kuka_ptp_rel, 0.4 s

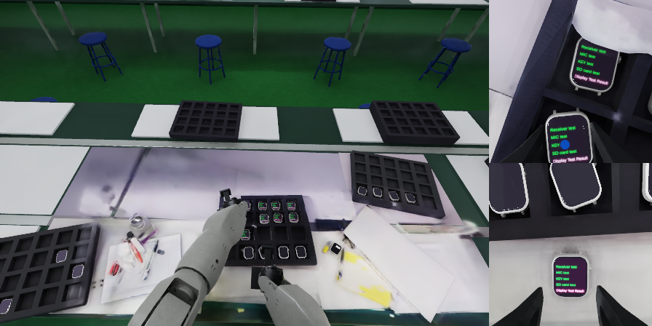R joints 9 -8 33 86 -52 -41 -48, 376 -15 44, 29 3 -96, -6 -100 -5, 45. L joints 22 3 -30 -44 57 30 -42, 623 117 18, 32 15 -94, 33 -94 -4, 38. Torso joints -37. Base. Camera 157 62 976, 62 -1 -78, -1 -100 1

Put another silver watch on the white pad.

R: GRIP(44.2)
L: PTP_REL {A1 -0.43, A2 0.09, A3 0.27, A4 -1.16, A5 0.11, A6 0.68, A7 -0.89}
L: GRIP(26.4)
